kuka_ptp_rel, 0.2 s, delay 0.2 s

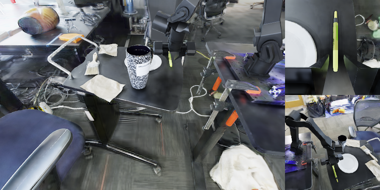R joints -15 112 50 -17 24 63, 298 -149 34, 6 -43 -90, -99 -16 2, 32. Camera 304 492 376, 16 -70 -69, -98 -22 1

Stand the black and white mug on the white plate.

PTP_REL {A1 -0.04, A2 0.06, A3 0.26, A4 -0.15, A5 -0.10, A6 -0.24}
GRIP(31.8)
